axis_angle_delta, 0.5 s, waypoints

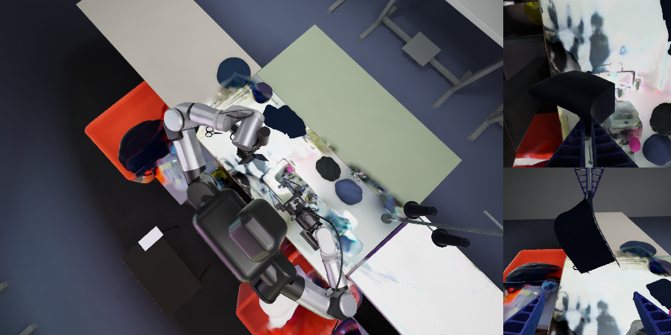R 253 23 324, 2 100 -9, 100 -2 0, 87. L 259 209 400, 0 0 -100, 100 0 0, 9. Camera 116 51 1334, 10 11 -99, 74 -67 0

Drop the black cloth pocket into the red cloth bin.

right position: 0.4 2.9 0.1; rotation: 0.16 -0.40 0.90 0.8; gripper: 8.8
left position: 0.1 0.0 0.2; rotation: 0.80 -0.52 -0.29 0.9; gripper: 0.0
